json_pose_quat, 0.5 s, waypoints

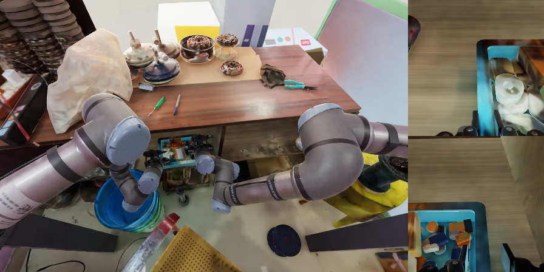R 460 82 75, 75 10 -66, 14 -99 0, 41. L 390 311 45, 74 11 -66, 15 -99 0, 19. Camera -76 57 895, 59 0 -81, 0 -100 0
{"right": {"position": [0.460, 0.082, 0.075], "rotation": [0.028, -0.908, -0.062, -0.413], "gripper": 0.041}, "left": {"position": [0.390, 0.311, 0.045], "rotation": [0.032, -0.909, -0.067, -0.411], "gripper": 0.019}}

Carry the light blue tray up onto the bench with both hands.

{"right": {"position": [0.492, 0.088, 0.040], "rotation": [0.030, -0.908, -0.066, -0.413], "gripper": 0.042}, "left": {"gripper": 0.000}}
